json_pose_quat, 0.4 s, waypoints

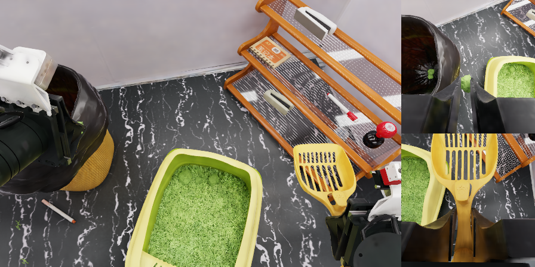R 173 -244 298, 75 -12 -65, -16 -99 0, 24. L 384 164 372, 78 -35 -52, -41 -91 0, 15. Camera 150 -7 743, 44 -7 -89, -17 -98 -1
{"right": {"position": [0.173, -0.244, 0.298], "rotation": [0.033, 0.906, -0.073, 0.416], "gripper": 0.024}, "left": {"position": [0.384, 0.164, 0.372], "rotation": [0.103, 0.854, -0.183, 0.477], "gripper": 0.015}}

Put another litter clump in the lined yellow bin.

{"right": {"rotation": [0.033, 0.905, -0.074, 0.417], "gripper": 0.000}, "left": {"position": [0.480, 0.284, 0.367], "rotation": [0.060, 0.871, -0.108, 0.476], "gripper": 0.000}}
